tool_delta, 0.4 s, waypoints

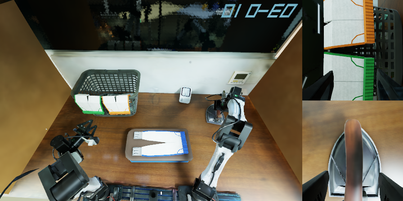R 484 751 560, 10 88 47, 97 0 -22, 69. L -354 661 382, 47 3 88, 1 100 -4, 58. Camera 862, -1 76 65, 100 2 0

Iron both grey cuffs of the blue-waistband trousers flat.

R495502542501500499501 L500500500500500500499
